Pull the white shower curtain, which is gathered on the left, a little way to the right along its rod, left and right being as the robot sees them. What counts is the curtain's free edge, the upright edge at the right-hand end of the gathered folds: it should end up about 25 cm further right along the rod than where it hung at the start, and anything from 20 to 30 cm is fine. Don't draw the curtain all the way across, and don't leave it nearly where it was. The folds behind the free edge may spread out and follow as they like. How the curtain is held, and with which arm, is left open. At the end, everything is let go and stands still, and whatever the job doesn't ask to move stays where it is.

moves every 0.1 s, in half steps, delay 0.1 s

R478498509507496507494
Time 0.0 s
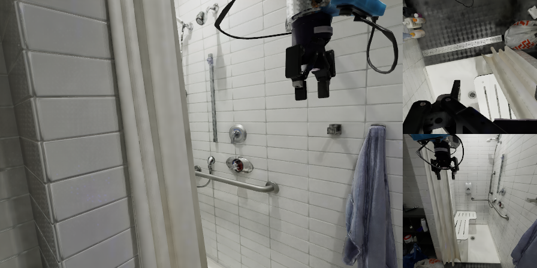C507 R559501361503600499417502445087e617442257

R457494521515494513494
R430490530523490522486
R411486531529486528491
R420488523525486526494
R421482518526486528491
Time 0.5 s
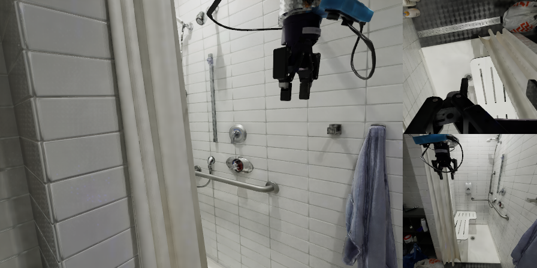C507 R549499367492599511419500441072e618442257

R421476518530486529491
R429474514527488526494
R426470511529486528491
R423464511529486528490
R429466509527486526494
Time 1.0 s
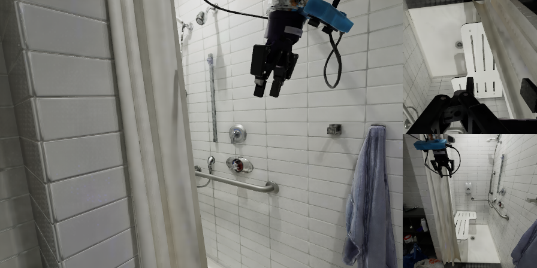C507 R534494372475593527423498436052e619442257

R419456510530484529491
R409446511534484534491
R399434509537482537485
R398426505538482538492
R400420501540480537495
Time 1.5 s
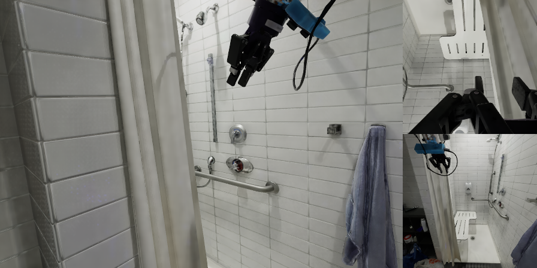C507 R517484376454579542430497429035e621443257

R400416498540480537500
R415426497534482531500
R428438496529486528500
R455462498519490518500
R475482499510494510500
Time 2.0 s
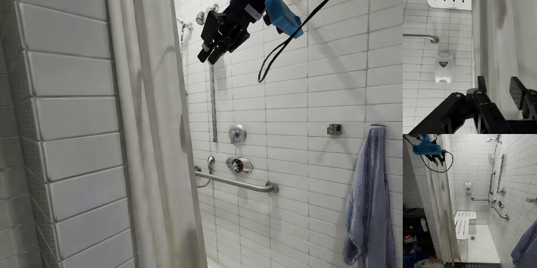C507 R502470376437558551437500423035e623442260

R490494501504496504500
R494496500
R497496500
R497496500
R497498500
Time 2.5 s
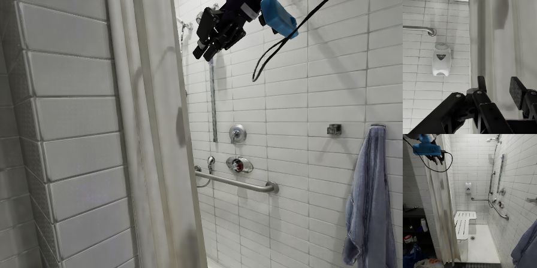C507 R501469376436557552437500422035e622442261

hold
hold
hold
hold
hold
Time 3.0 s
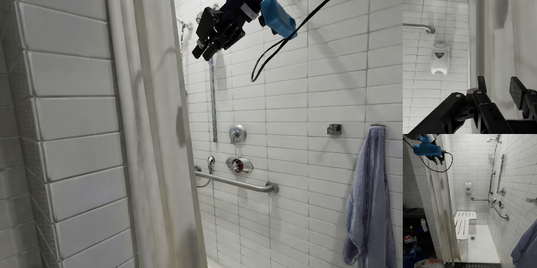C507 R501469376435556551438500421035e622441263

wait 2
R486500526500496500500
R475500553501490501500
R463500575500488500500
R450496584500486500500
R442492581500488500500
R438488571501488499500
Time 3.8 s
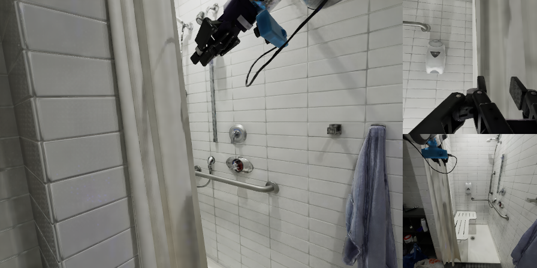C507 R498471385431556547443499418035e620440271

R443486559503490500500
R454486545503492500500
R460484537
R468484530
R472482526
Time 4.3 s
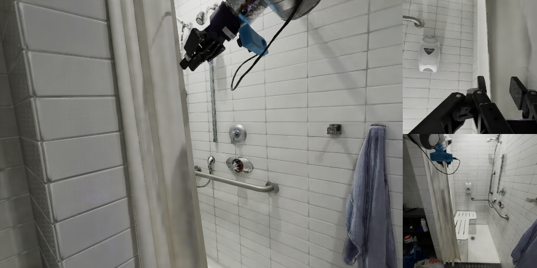C507 R491471393430556544447501415035e613438280

R474484525
R475486523
R477486522
R477486522
R481486518499500501464
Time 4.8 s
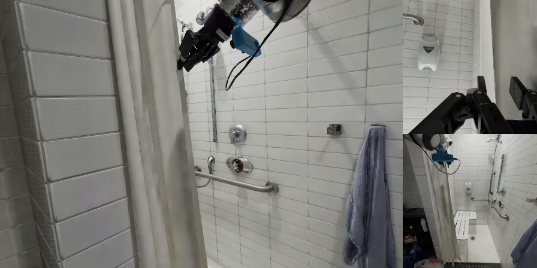C507 R488471395430555544447501415035e610438282

R485486514499500501464
R490488510499500501468
R491488508500500500479
R493488507500500500489
R494488505500500500495
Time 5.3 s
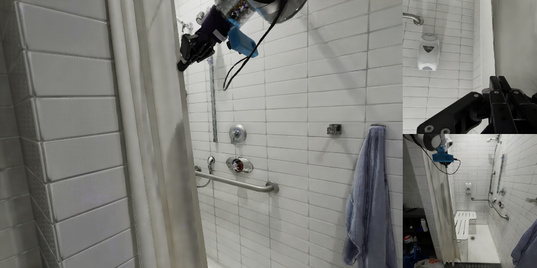C507 R486471397430555544447501415005e608438283

R496488504499500501495
R497488503499500501495
R499488501
R500488500
R501488499
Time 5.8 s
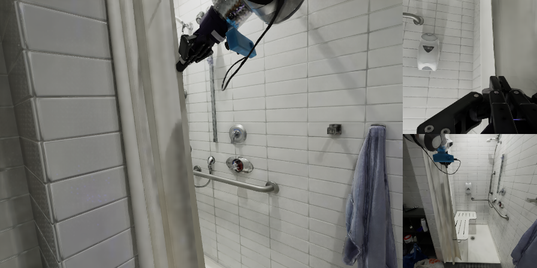C507 R486471397430556544447501415005e608438284

R501488499
R501488499
R501488499
R501488499
R501488499
R501488499
R501488499
R501488499
R501488499
R501488499
R501488499
R501488499
R501488499
R501488499
R521488519
R541488538
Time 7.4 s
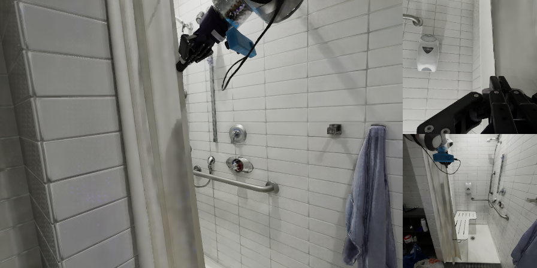C507 R486471398430556544447500415005e608438284

R560488556
R570488566
R571488571
R549488550
R546488550
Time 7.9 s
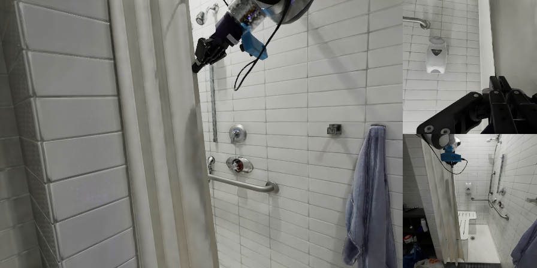C507 R499471409430557544446498416005e610438286

R543488553506496500495
R552488561506496500495
R538488552506496500494
R539490557506496500495
R539490562506498500495
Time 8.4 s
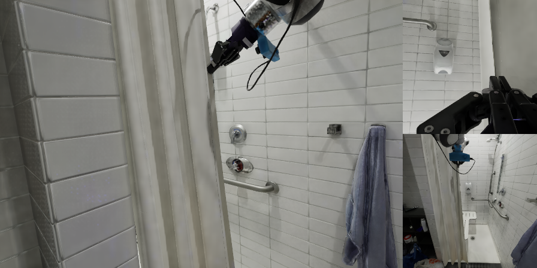C507 R509471417430556543446498416005e611438287

R547490571506498500495
R533490559506498497495
R536490562506498497495
R539490565506498497495
R541490568506498500495
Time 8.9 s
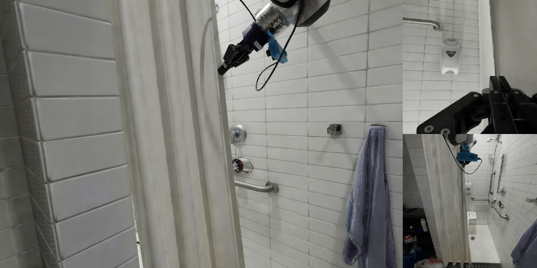C507 R519471426430556543446498416005e610438290

R537490564506498500495
R532490558507498499495
R524490549506498497495
R518490543504498499494
R514490539
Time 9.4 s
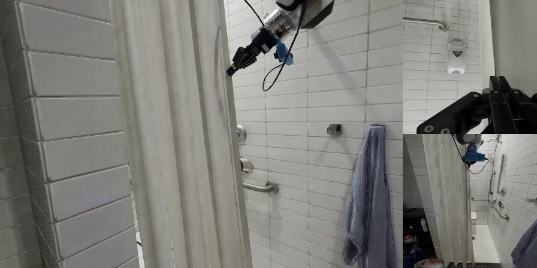C507 R527471434430556544446498416005e607439294

R510490534
R507490531504498499495
R506490530504498499494
R505490528504498499495
R506490530504498499495
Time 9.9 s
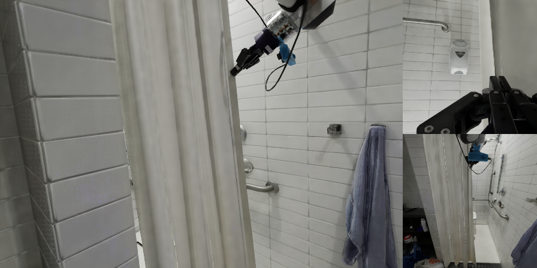C507 R530471438430556543446498416005e606439295

R502490526
R498490521
R494490517
R492490515
R492490512
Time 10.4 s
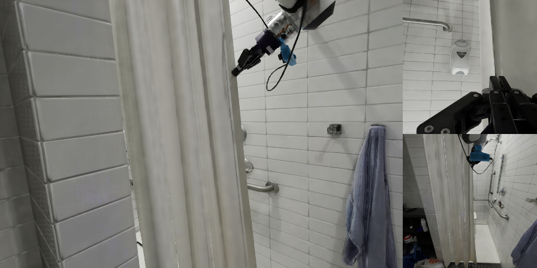C507 R531471440430557543447498415005e604439297

R495490510
R497490506
R500490500
R500490497
R502490496
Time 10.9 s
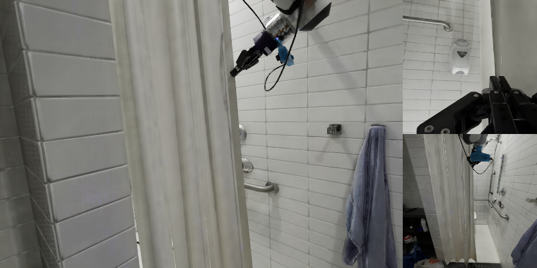C507 R530471441430557544447500415005e603440298

R502490496
R502490496
R502490496
R502490496
R502490496
R502490496
R503488494503500503540
R506484492503500503540
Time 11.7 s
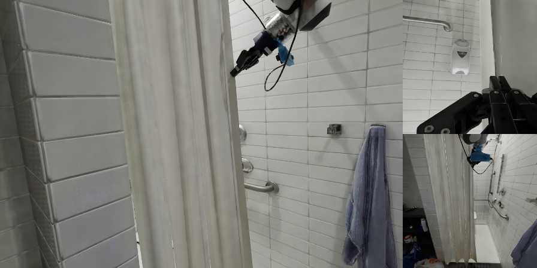C507 R530470442430556544447500415007e604439297

R522480477500498500540
R540540463490498490540
R560576447484498482540
R575586433478496477540
R582586421477496475540
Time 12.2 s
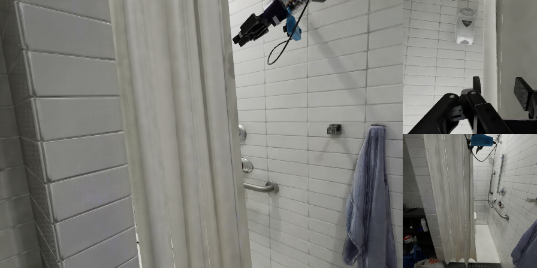C507 R538442438425543551445503417055e611439291

R584582414477494478532
R555608433477494478522
R524636456477494478513
R495662480477496475500
R482676498475496474500
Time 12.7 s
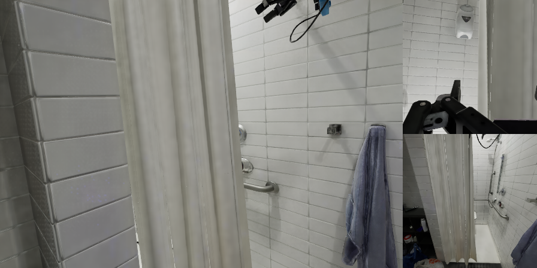C507 R551430426424542550446503416087e620439283

R479676503475498474500
R484670506475498474500
R487650507480498478500
R491614505485498484500
R497572503490500490500
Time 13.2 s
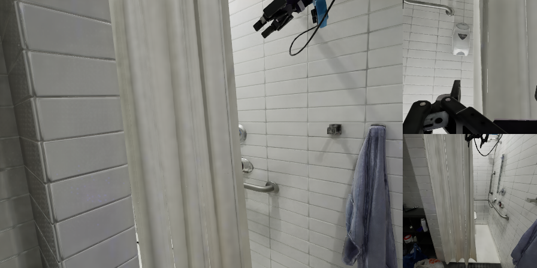C507 R548448427428553545447501415087e620439283

R504532502496500496500
R507504499
R506492497
R503490497
R500490497
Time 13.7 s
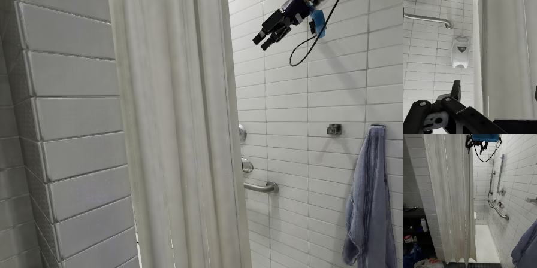C507 R548453427430556544447500415087e619439284

R499492496
R497494497
R497498497
hold
hold
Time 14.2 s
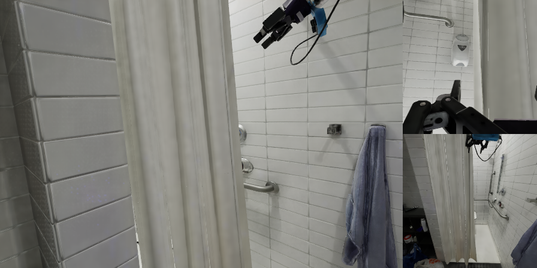C507 R549452427429555544447500415087e619439284

R496500498
hold
hold
hold
hold
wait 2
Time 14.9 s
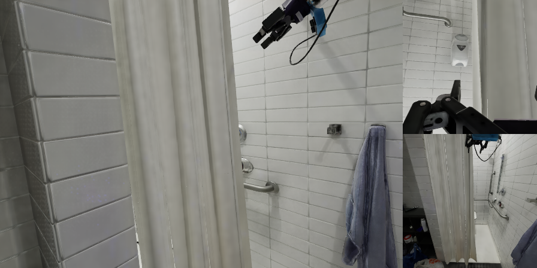C507 R548452427429555544447500415087e619439284

hold
hold
hold
hold
hold
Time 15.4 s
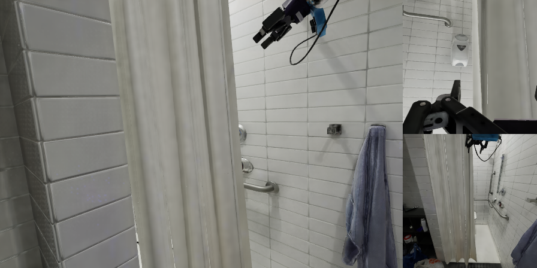C507 R548452427429555544447500415087e619439284

hold
hold
hold
hold
hold
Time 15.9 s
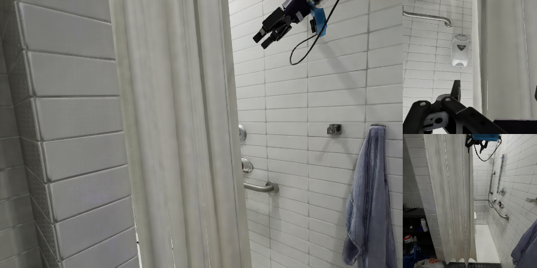C507 R548452427429555544447500415087e619439284

done
